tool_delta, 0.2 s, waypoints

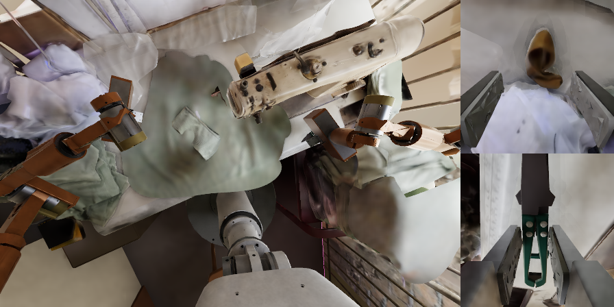R 349 637 52, 16 98 14, -63 -1 78, 16. L -289 610 99, -35 94 7, -18 1 -98, 44. Camera 680, 8 100 -4, 100 -8 0

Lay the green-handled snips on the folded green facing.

R600546462485503456486 L500500500500500500501
